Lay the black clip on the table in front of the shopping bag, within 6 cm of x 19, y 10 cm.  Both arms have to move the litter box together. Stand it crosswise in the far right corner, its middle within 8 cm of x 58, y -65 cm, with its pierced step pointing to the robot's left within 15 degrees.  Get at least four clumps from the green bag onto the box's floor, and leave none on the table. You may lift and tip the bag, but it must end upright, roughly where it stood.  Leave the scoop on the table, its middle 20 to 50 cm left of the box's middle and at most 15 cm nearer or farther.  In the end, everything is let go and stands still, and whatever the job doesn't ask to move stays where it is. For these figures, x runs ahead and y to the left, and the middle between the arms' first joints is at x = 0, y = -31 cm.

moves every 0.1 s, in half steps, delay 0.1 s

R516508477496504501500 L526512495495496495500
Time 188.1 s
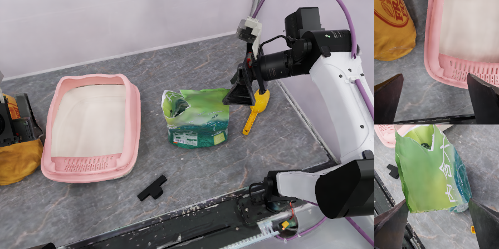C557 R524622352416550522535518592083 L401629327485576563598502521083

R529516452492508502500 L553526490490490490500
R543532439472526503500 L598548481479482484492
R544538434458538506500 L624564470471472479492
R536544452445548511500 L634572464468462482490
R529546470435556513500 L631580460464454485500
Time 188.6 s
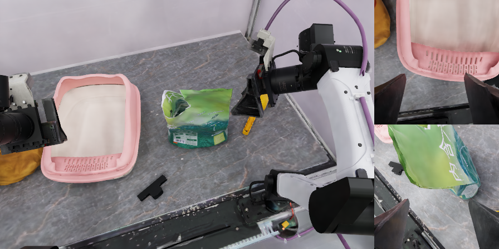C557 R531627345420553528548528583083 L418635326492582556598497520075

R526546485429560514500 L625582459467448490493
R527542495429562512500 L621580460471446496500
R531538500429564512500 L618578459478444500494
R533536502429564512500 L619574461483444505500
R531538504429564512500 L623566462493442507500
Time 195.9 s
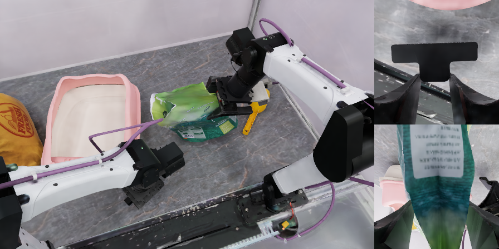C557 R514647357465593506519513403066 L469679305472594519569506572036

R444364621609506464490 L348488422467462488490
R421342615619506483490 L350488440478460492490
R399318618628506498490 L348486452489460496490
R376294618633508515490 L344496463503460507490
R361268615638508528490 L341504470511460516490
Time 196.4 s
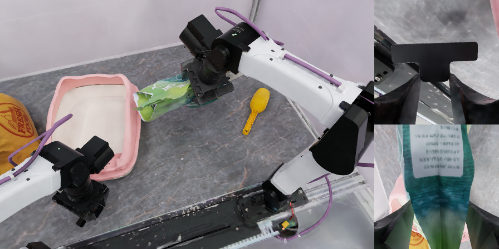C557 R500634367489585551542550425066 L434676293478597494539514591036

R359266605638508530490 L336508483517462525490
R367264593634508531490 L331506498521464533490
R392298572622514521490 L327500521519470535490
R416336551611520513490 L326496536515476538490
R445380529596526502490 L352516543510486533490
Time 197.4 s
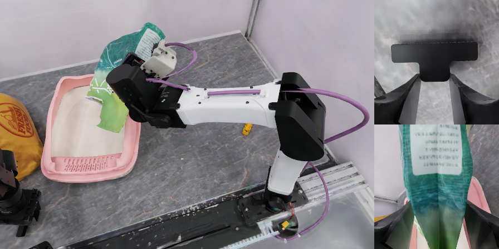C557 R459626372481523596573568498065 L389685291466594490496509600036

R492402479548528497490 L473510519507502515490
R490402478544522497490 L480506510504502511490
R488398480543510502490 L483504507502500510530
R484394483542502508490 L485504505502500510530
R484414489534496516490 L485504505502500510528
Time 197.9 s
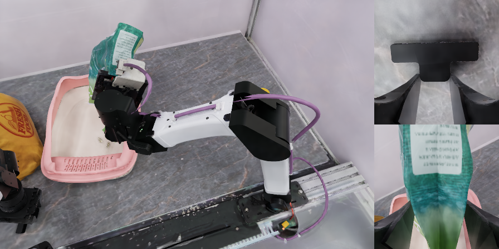C557 R450627367487500599590542511064 L387687293463593494497505600049

R484436493525494522490 L485500505502500510500
R491436494518492529490 L483466507504500509500
R493430493513492534490 L487436507502500508500
R497422493511492535490 L491402506
R499420494511492537490 L491374508
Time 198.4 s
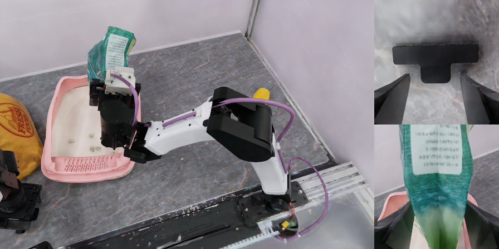C557 R448629367487494599593533514064 L386685294461592494497505600064

R499420494511492537490 L498384498
R499420494511492537490 L505408485
R499424494511492535490 L511446475491500496500
R499430494508492531490 L510470478491500496500
R501436494507494527490 L507480484
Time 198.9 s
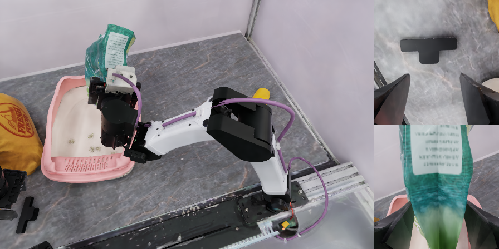C557 R447627367486492599592537516064 L384669296459591496497503600064

R503444495507496523490 L505480493
R506450497504498522490 L502480498
R506462497503498516490 L500480502
R502480498502500508490 L498482502
R496494499 L498488502
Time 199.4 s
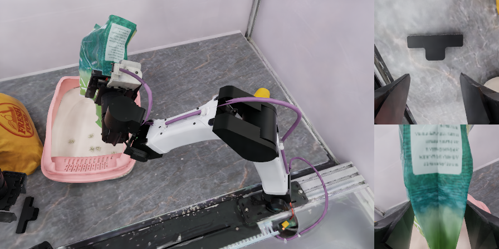C557 R448619366485487598587546519064 L385667294460592494497505600064

R492508500 L500494500
R492512502
R494516501499500494490
R494518503499500494490
R494518503499500494490
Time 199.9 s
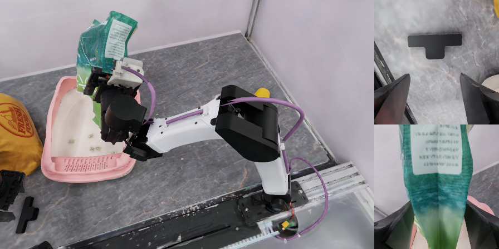C557 R448617366485486598585549520064 L385666294460591494497505600064

R503514504491504498490 L502484502502502502500
R511512504484508503490 L504468501505506503500
R524512508476510513490 L515460503512518508500
R539506511470514524490 L525462503516530511500
R556490518468514537490 L535476503519540513500
R568478525468512545490 L538490505517544513500
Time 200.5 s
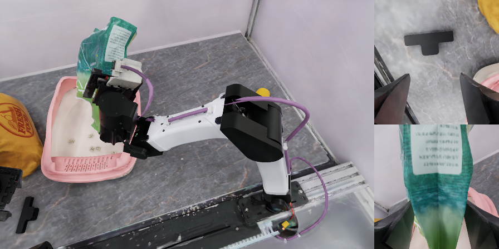C557 R447621365484495599584551516064 L387659295455589506505496600064

R577466538466510554490 L536508507511546512500
R583462549462506556490 L534516516511546512500
R585458549456504557490 L530512529513548514500
R586452544450502559490 L530508537515548513500
R589454526443502554490 L530502547515550515500
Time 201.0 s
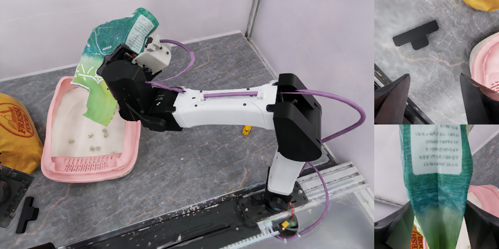C557 R455615371481510598568573506064 L393656296452584526529488595064

R592458513439502551490 L529498553513550514500
R604484490430504536490 L530496559513550514505
R615506474423504525490 L530492561513550516505
R627542459418504510490 L535492565515552515505
R635568451416502498490 L540492568515554513500
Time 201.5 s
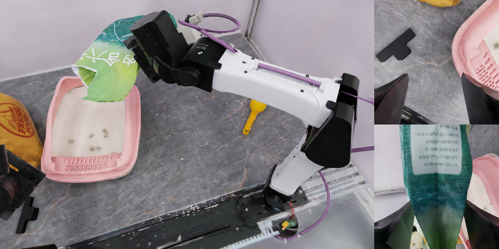C557 R468607373467541585546586477064 L398653303454576546556484581068

R633584452415500490490 L542490567515554513500
R623590454416496486490 L546488568515556513500
R602584458418490489490 L552488567517556515500
R583576455422484495490 L553490565517556515500
R567574454423478503490 L557490562519556515500
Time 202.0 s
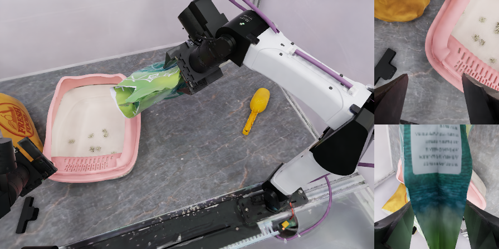C557 R492623363465583542550555433064 L405649312464568564580488558070

R554580455422474507490 L559488560519556515500
R552596455419474514490 L560488558521556514500
R558610450416474520490 L564486557521556516500
R565636445418476528490 L566486556521556516500
R568652440419478536490 L568482556523558516500
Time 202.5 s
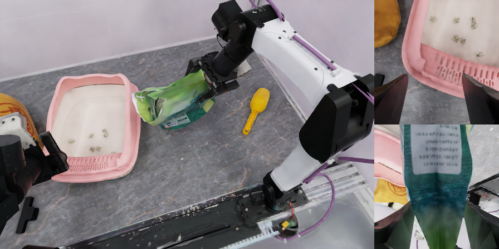C557 R504635360453588501552529420064 L413646319477559577594494532070

R546626444437482533490 L566482554523554514500
R523588453457484529490 L561484551521550512500
R503544461476488523490 L555488544518542511500
R494524460481490518490 L550492539514536508500
R500522457476496511490 L540498529511526504500
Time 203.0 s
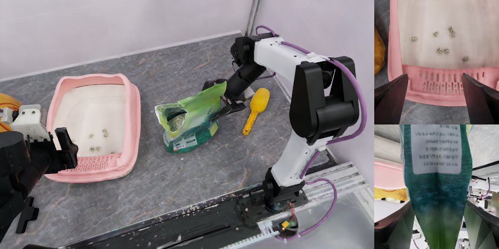C557 R512654359444580479555517418064 L420642325491550586599501510070

R505520452471498506490 L532500520508520500500
R507520450468500502490 L525500515510516498500
R507518450466500503490 L523500514509514496500
R507518450466500503490 L523500514507512497500
R508518449466500503490 L525502511507512495500
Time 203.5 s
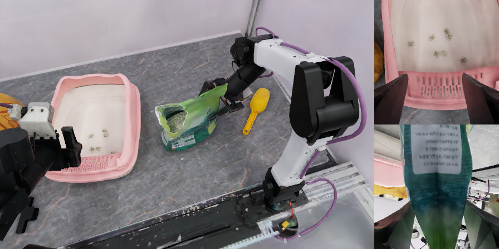C557 R511654359441578481556522420064 L422643327495550587600505503070

R507516454469500500490 L520502510507510495500
R508512460473500497490 L514500509506508497500
R510510469480500494490 L510496508504504497500
R510510478484500493490 L503492506
R511508484490500492490 L501496504
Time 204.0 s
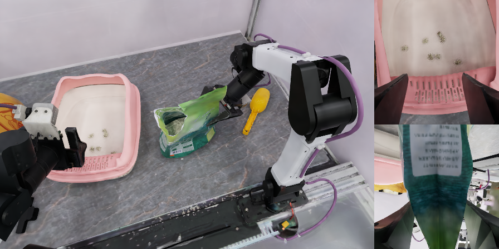C557 R510655355438573473555516418064 L425643328500547588600503498070

R508508490495500493490
R507506497498500492490
R506506499501500494490
R506506499501500494490 L498496498
R506506499501500494490 L498496498
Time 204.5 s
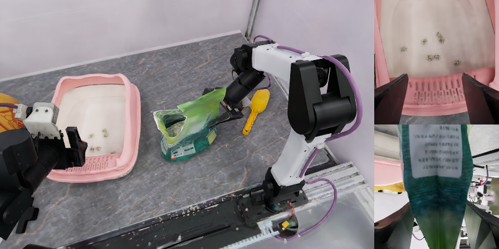C557 R510656353438573470555513418063 L425643329501547588600503498070

R506506499501500494490 L498496498
R506506499501500494490 L498496498
R506506499501500494490 L498496498
R506506499501500494490 L498496498
R506506499 L498496498
R506506499 L498496498
R506504499
R506504499
R506504499
R504504499
R504504499
R504504499
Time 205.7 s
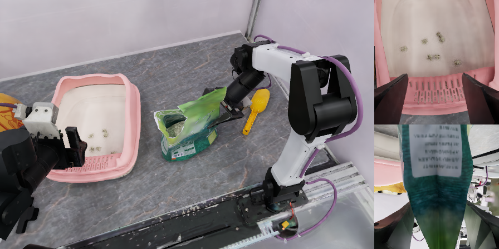C557 R511656353439573470556513418063 L425643329501547588600503498070

R502504502
R502504500
R502504500500500498520
R502504500500500498520
R502504500500500498519
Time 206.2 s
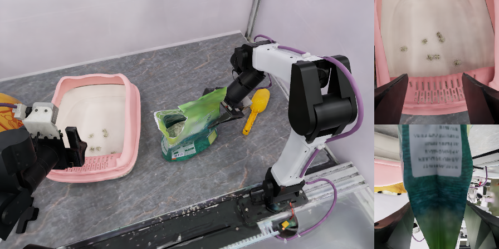C557 R512656353441575470556511418072 L425643329501547588600503498070

R491494508502500508500
R489492508504500509500
R489492508504500509500
R489492508504500509500
R513492526504500509500
R537494542504500509500
R573498559514496499500
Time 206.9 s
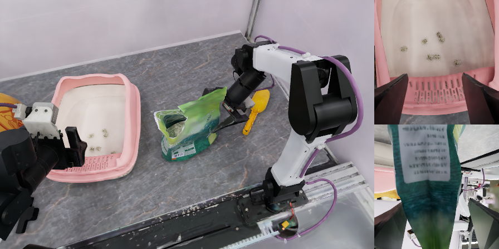C557 R514657353443576469555508417082 L425643329501547588600503498070

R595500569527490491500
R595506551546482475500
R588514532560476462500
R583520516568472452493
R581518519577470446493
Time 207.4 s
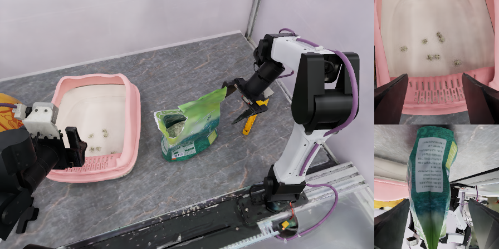C557 R530660362452585481558515420081 L425643329501547588600503498070

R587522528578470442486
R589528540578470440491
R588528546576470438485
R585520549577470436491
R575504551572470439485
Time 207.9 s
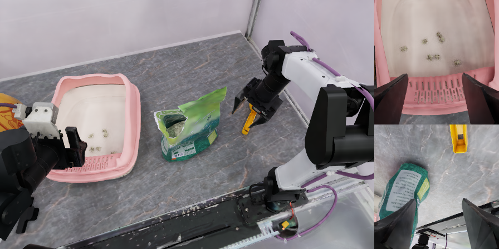C557 R543664360479598508574521436065 L425643329501547588600503498070

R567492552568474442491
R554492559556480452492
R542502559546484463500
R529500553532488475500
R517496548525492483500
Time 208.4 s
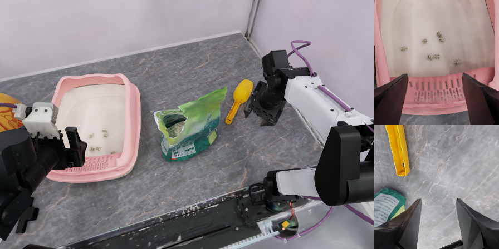C557 R554668362505593536587513453048 L425643329501547588600503498070

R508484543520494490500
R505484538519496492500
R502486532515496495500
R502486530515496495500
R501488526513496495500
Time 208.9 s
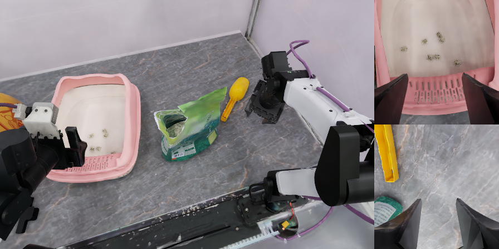C557 R556668365508591541589512456048 L425643329501547588600503498070

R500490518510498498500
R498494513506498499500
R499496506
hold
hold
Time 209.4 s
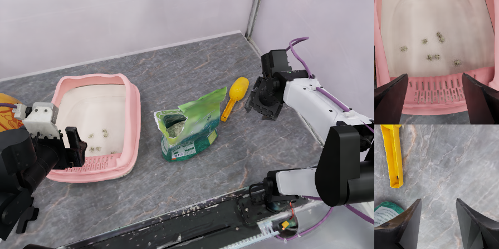C557 R556667368509588546590513458048 L425643329501547588600503498070

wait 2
R478504512496502499500
R456508527493502495500
R430516546488504492500
R418514563488510492500
R420520571490514490500
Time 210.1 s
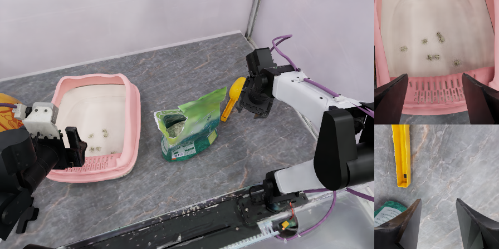C557 R548670371510590542592507462048 L425643329501547588600503498070

R427528567490518490500
R457556553492518491500
R484576542495516493500
R506572529499514496500
R509560527504512499500
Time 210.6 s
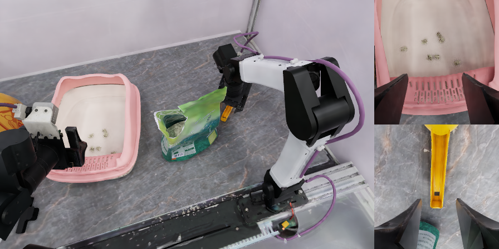C557 R536680382516592535591499459048 L425643329501547588600503498070

R512544518504510499500
R512536510502508500500
R511526506500508500500
R514522499498508498500
R514518497496508499500
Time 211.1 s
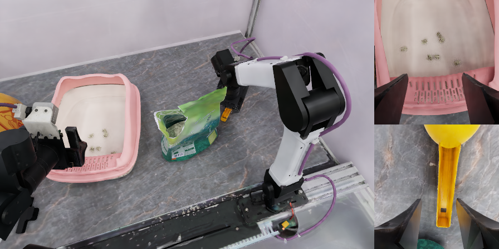C557 R535685385516591538591501459048 L425643329501547588600503498070

R515518493496508499500
R515518493495508497500
R515516491495508497500
R513516491495506497500
R509510492496504499500
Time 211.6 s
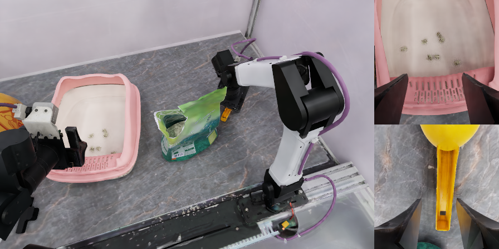C557 R536686385517591538590501457048 L425643329501547588600503498070

R505504495
hold
hold
hold
R500500498500500500460
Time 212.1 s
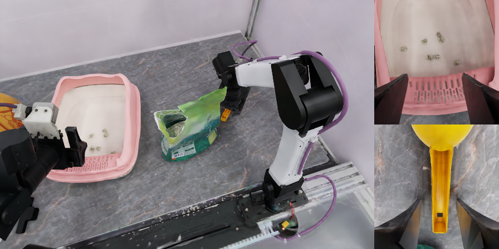C557 R536687385518591536590500456048 L425643329501547588600503498070

R500500498500500500460
R500500498500500500464
R500500498500500500480
R500500498500500500480
R500500498500500500480
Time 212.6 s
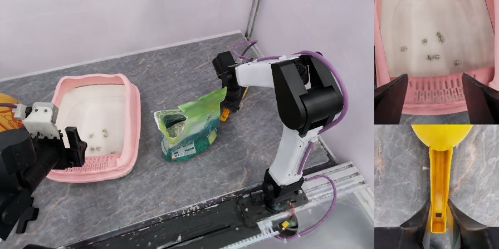C557 R536687385518591536590500456020 L425643329501547588600503498070

R500472500
R500444500
R467428517500478498490
R431412542502458500490
R389420568507436503490
R362446568503418504490
R352476547496410501490
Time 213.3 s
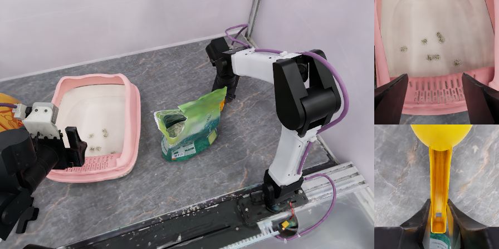C557 R528677391513591540595500470020 L425643329501547588600503498070

R350486533492406500490
R345480528494404503490
R339472529499402506490
R338480527501402506490
R339490523501402506490
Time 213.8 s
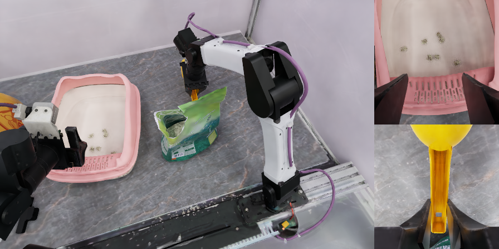C557 R502677398493592538598499521020 L425643329501547588600503498070

R369518517501418506490
R402540509501436504490
R444544503499458504490
R459532510503472507490
R461510518509482513490
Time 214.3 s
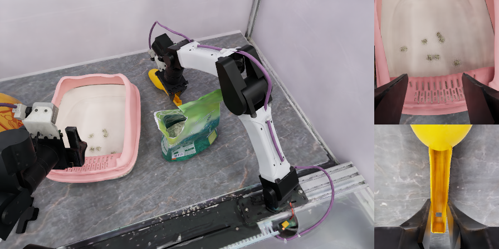C557 R486685398483594529584498554020 L425643329501547588600503498070

R463500517509486515490
R468502512507488513490
R473502505504488509490
R474502505504490509528 L504506491496504513500
R476500505502490508528 L506510480493508526500
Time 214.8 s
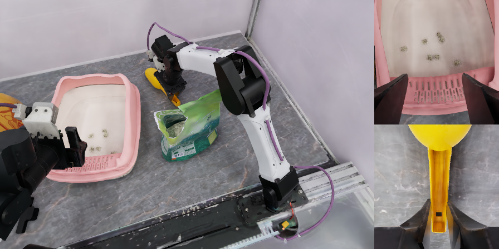C557 R484687400480593531582499557020 L425643329501547588600503498070

R476500505502490508526 L509518462487514549500
R476500503502490508500 L499526445481516569500
R483470497502492508500 L489532435477516582500
R492440491503494506500 L476536431477514590500
R488390480513502504500 L467538435476512596500
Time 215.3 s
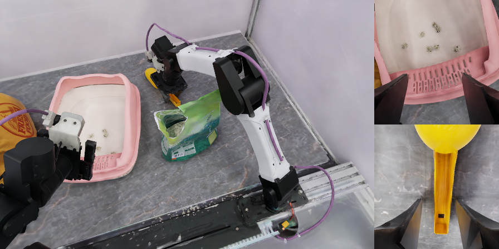C557 R483688400478593530581500559047 L432645322501552585595527483070

R484344469522510500500 L461538438476510598500
R461302457545524499500 L459538445479508602500
R446282453561538500500 L458540449481508603500
R444284454570548503500 L454544450488508604500
R453300458570556505500 L452542452496510603500
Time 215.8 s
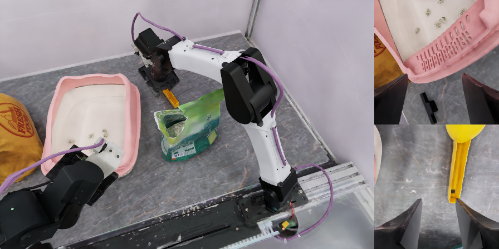C557 R477671393480589542581491558047 L434651312488557581570563466070

R449334459573560506500 L446550451501510602500
R443356456577562507500 L439556451508510602500
R440404455574556506505 L436552464512510593500
R441452457569552501505 L438540475514510585500
R470504483554546494500 L444516493517506558500
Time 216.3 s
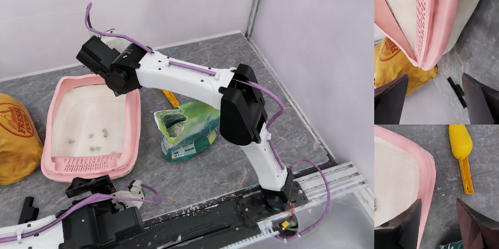C557 R455643378489560579592476531050 L432666303468547582517588456070

R493518507544540494500 L454500505516504540500
R516496521532530498500 L463488509515504526500
R523466526525524505500 L473486507512504520500
R520452520520518508500 L472484503508502521500
R518456517516514507500 L470486502506502521500
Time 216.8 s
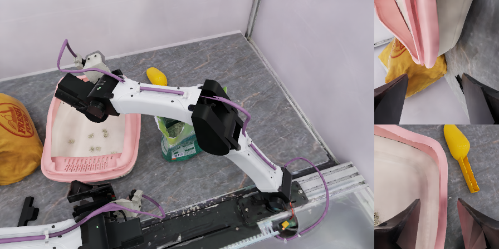C557 R449651375503547588593467515052 L429668303464539585505592460070

R515460515514512508500 L467486500505502524500
R515460515514512508500 L467488500505502524500
R513462514511510506500 L471488499504500520500
R510466510509508506500 L482490500503500516500
R507472507505504505500 L489492498500500510500
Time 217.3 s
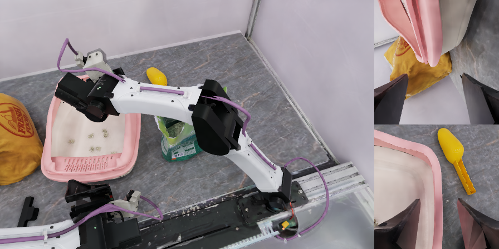C557 R451648376506542590594468509052 L427668304463535586500593463070

R506484501 L493496497499500506500
R504490497 L495500497
R504490497
R504492497
R504494497 L502504500
